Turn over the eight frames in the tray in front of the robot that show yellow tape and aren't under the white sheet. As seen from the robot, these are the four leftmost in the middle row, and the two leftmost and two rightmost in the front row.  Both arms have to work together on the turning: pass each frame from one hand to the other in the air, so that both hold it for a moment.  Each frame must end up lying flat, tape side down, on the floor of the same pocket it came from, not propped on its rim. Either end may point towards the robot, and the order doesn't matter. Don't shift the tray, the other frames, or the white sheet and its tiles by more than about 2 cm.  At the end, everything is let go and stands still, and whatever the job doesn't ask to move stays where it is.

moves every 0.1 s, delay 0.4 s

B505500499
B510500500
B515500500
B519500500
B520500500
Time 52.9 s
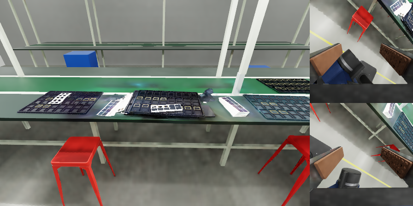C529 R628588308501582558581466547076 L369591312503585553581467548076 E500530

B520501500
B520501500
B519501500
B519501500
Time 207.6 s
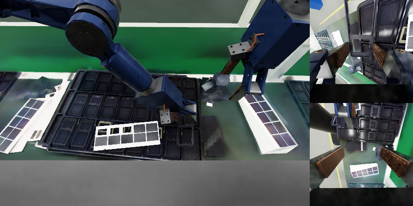C557 R544572310491600501502499600074 L522601302555583500417554515048 E500557

R512503501 L507511495503498511500
R514503501 L507511495503498512500
R514502501 L507512495504498512500
R513502501 L507512494504499511500
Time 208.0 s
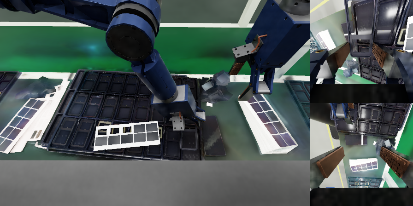C557 R550573311500600500500500600074 L525605300539592507408537515048 E500557

R512503501 L506513493503499511500
R507502500 L504508497501499506500
R507502500 L503507497501499505500
R509502501 L502509498502499507500
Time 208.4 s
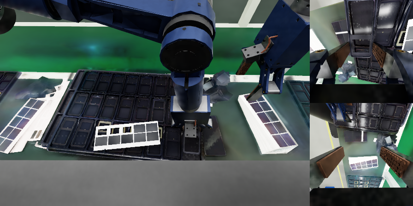C557 R556574312500600500499500600074 L527610299521597513403519513048 E500557

R509502501 L503509498502499506500
R508502501 L502509498502499505500
R506501500 L502507499501499504500
R506502500 L501506498
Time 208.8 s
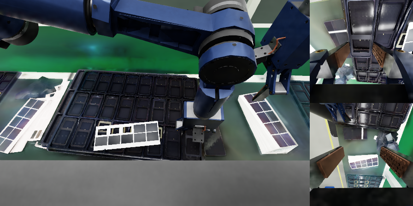C557 R559575312500600500499500600074 L529613298509598516401508511048 E500557

R506502501 L501506499
R505501501 L500506500
R505501500 L500506500
R505502500 L500505500
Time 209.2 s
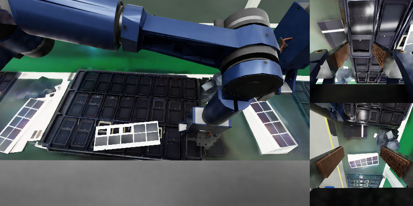C557 R563576312500600500500500600074 L530616297502598518401500510048 E500557

R504502500 L500504500
R503501500 L500503500
R503501500 L500502500
R503501500 L500502499
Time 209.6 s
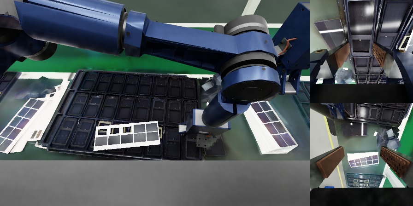C557 R565576313500600500500500600074 L529618297502598519401500511048 E500557

R503501500
R502501500 L500502500
R502501500
R502501500
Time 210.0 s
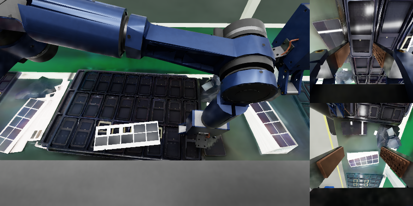C557 R566576313500600500500500600074 L529619297502598519401500511048 E500557

R502501500 L500501500
R503502500
R502501500
R501501500 L500501500500500500514
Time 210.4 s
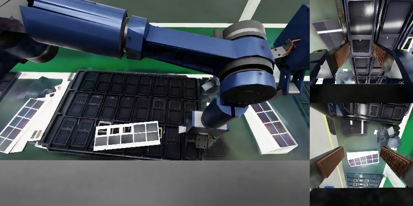C557 R567577313500600500500500600074 L529620297502598519401500511048 E500557

R501501500 L500501500500500500508
R502501500 L500501500500500500505
R502502500
R502502500
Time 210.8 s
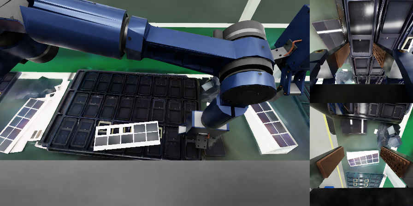C557 R568577313500600500500500600074 L530620297502598519401500510049 E500557

hold
hold
hold
hold
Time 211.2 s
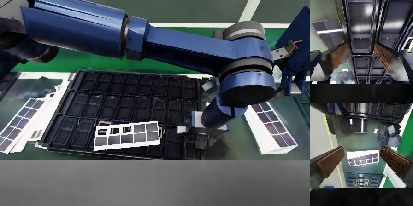C557 R569577313500600500500500600074 L530620297502598519401500510056 E500557

L500493500
L500485500
L500476500500500500519
L500468501500500500519
L501463501501500500514
L501460501
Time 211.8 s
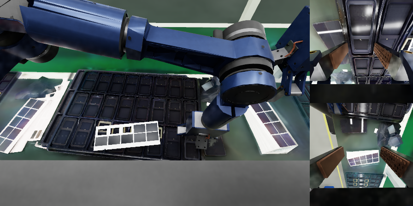C557 R569578313500600500500500600074 L529619297502598518401500510056 E500557

L501464501
L501470501
L501479501
L501487501
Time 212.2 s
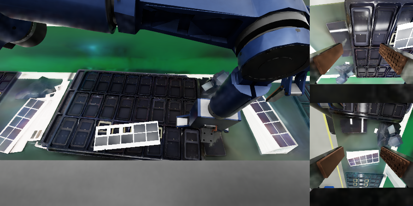C557 R569578313500600500500500600074 L529605297501598518401499510074 E500557

L500494500
hold
hold
hold
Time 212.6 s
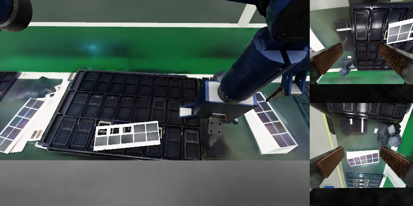C557 R569578313500600500500500600074 L530593297502598519401500510074 E500557

hold
hold
hold
hold
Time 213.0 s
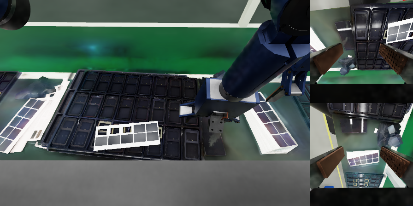C557 R569578313500600500500500600074 L530592297502598519401500510074 E500557

hold
hold
hold
hold
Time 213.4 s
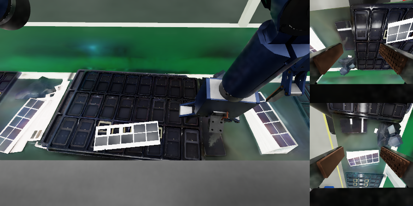C557 R569578313500600500500500600074 L530592297502598519401500510074 E500557

hold
hold
hold
hold
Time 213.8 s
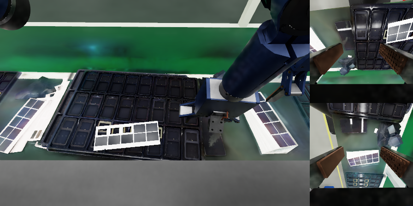C557 R569578313500600500500500600074 L530592297502598519401500510074 E500557

done
